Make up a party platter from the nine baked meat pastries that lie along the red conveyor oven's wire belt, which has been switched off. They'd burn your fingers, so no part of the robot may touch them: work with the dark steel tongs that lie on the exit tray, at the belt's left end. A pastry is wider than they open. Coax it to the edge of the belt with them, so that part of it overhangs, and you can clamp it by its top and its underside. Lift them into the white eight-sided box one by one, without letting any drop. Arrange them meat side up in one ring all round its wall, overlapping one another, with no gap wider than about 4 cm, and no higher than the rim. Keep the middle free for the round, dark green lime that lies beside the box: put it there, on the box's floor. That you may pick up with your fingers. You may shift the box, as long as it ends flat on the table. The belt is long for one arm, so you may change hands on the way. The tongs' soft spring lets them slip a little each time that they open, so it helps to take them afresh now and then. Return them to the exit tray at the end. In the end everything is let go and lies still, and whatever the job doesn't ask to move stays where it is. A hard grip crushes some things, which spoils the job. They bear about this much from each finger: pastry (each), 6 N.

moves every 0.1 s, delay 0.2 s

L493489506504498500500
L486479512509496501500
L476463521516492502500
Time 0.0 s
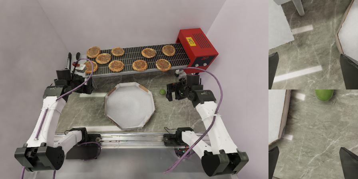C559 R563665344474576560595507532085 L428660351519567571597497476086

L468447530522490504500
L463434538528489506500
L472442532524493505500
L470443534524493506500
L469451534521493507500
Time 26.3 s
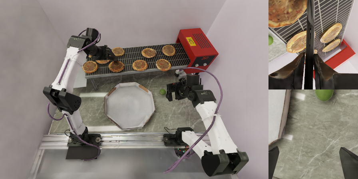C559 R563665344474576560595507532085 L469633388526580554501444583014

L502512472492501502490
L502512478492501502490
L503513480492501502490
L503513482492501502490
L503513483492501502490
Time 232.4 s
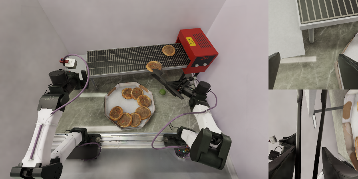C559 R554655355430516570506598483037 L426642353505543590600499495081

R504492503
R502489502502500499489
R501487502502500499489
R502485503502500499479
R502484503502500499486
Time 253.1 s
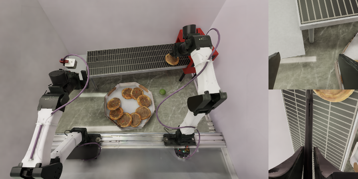C559 R561629394504576564510564424014 L426642353505543590600499495081

R505523483490499498490
R505523487491499498490
R504523491491499498490
R504524492491499498490
R503517495493499498490
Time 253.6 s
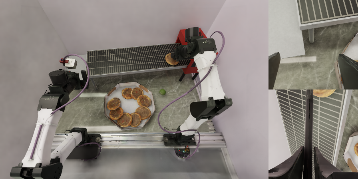C559 R562628388504577564511563423014 L426642353505543590600499495081

R503512497495499498490
R503504502498499499490
R502497506501499499490
R502484508506499500490
R502477508510499500490
R503471495513498502490
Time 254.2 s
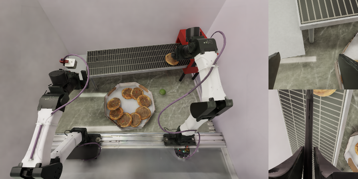C559 R562625388504575567510566426014 L426642353505543590600499495081

R506464481517496504490
R508469468516493506490
R508479463514491507490
R504491470511489507490
R499506474510486508490
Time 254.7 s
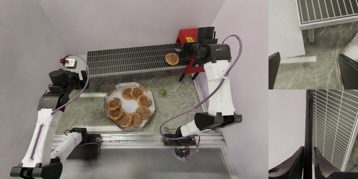C559 R565608378498557582507582443014 L426642353505543590600499495081

R496513475510484508490
R495516481508485506490
R492515479511483506490
R490517478514481506490
R492522485510483505490
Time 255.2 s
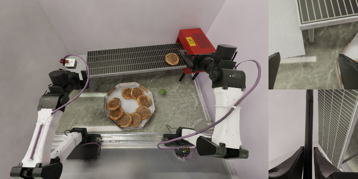C559 R567607363484543589504590457014 L426642353505543590600499495081

R491527486510482504504
R489528488512480503500
R492536490510482503500
R494540489508482503507
R493538489509480502500
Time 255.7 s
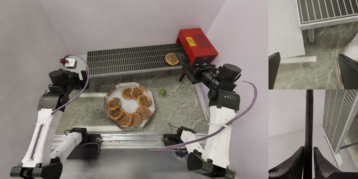C559 R566616352469528591502596471014 L426642353505543590600499495081

R495544489509480502500
R496537493506483502500
R496538495504484502514
R496539496504485501506
R498546497502487501500
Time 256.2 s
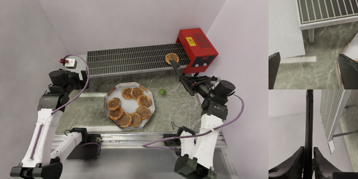C559 R565627347455517587503598482017 L426642353505543590600499495081

R499550498500490502505
R499544500500492501509
R500539501500494501507
R503534503499497501506
R505530504499499501506
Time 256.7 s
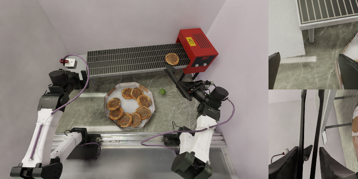C559 R564641346447514583504599486030 L426642353505543590600499495081

R506529505
R506527504497500502500
R505524504496499502500
R506523504495500503500
R506524505495500503500
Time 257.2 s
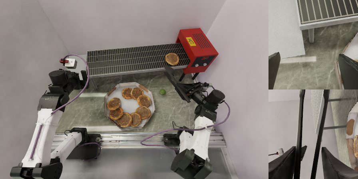C559 R565645347448513584506599489036 L426642353505543590600499495081

R507525505495501503500
R508527506494501504500
R508525505494501504500
R506523504494501504500
R504521503494500504500
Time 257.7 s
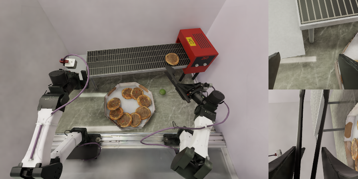C559 R567647348449512585507599490036 L426642353505543590600499495081

R503521502494500504500
R503520502494500504500
R502520502493500504500
R502517501494500504500
R501511501496500503500
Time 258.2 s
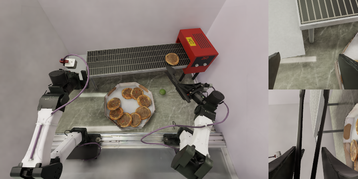C559 R567649348450513585506599489036 L426642353505543590600499495081

R500507500
R499502499
hold
R499498499
hold
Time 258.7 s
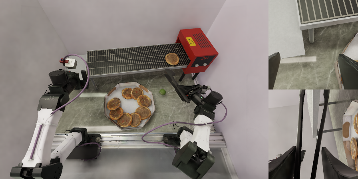C559 R568653349449515585503599484036 L426642353505543590600499495081

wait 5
R500487498
R501475495
R501462492500499500488
R501451491501499499488
R502448501496500500481
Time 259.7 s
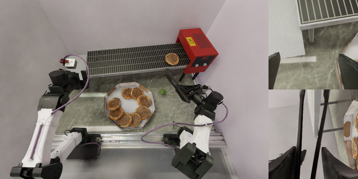C559 R568648348450515585503599484033 L426642353505543590600499495081

R503450511490502501489
R506455530482506502486
R509465547476510502492
R509479550474512501486
R509487547475514499486
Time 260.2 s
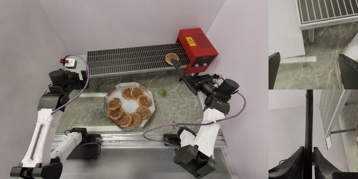C559 R569625354451520585505598480014 L426642353505543590600499495081

R509490541477515497486
R506487538480514496490
R504486540481514495490
R504490540481515495490
R502492540481516495490
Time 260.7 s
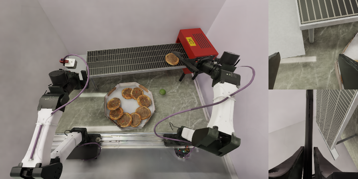C559 R571617372461542582506590457014 L426642353505543590600499495081

R501493539482517495490
R501494539483518495490
R503499525487515497490
R505503523489515499490
R507507520491515501490
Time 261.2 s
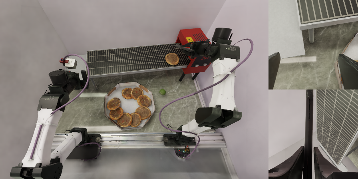C559 R568611390474556578505582443014 L426642353505543590600499495081

R505501524494515501490
R502500524495513501490
R503500519496511501490
R504499515497510501490
R505501511498509502490
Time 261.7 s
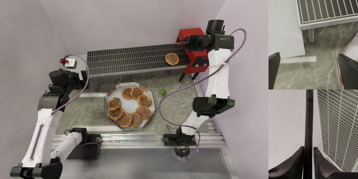C559 R569612398483562577497577437014 L426642353505543590600499495081

R504501510498508502490
R502500510499506502490
R502499511500506501490
R501500511500506501490
R501499509500505501490
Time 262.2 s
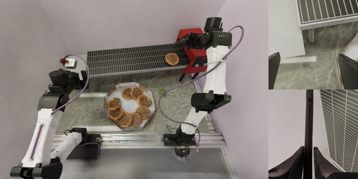C559 R571613402486563576491576436014 L426642353505543590600499495081

R501497507501504500490
R501497504501504500490
R500497502500503499490
R500497502500503499490
R500497502
